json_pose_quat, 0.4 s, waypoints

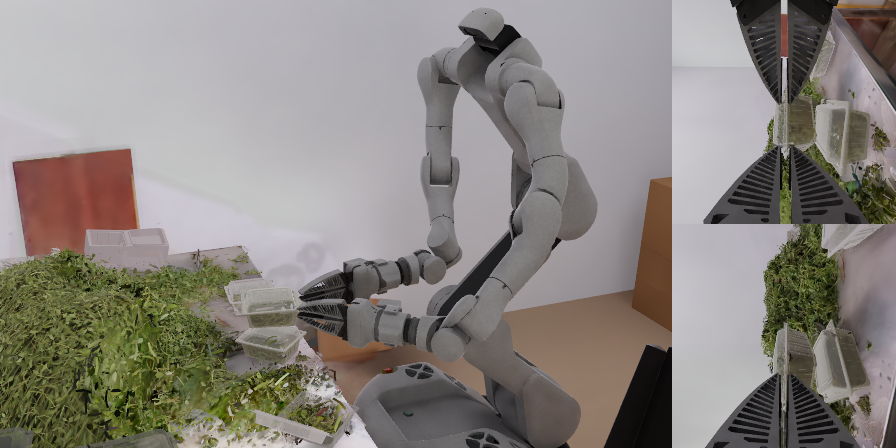R 546 170 131, 99 13 -2, -2 0 -100, 8. L 576 251 131, 73 -68 -2, -2 1 -100, 10. Camera 1027 1683 884, -32 -88 -34, -94 35 0
{"right": {"position": [0.546, 0.170, 0.131], "rotation": [0.527, -0.535, 0.472, -0.461], "gripper": 0.008}, "left": {"position": [0.576, 0.251, 0.131], "rotation": [0.280, -0.287, 0.654, -0.642], "gripper": 0.010}}

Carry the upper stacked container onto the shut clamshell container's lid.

{"right": {"position": [0.548, 0.162, 0.130], "gripper": 0.023}, "left": {"rotation": [0.280, -0.287, 0.653, -0.642], "gripper": 0.003}}
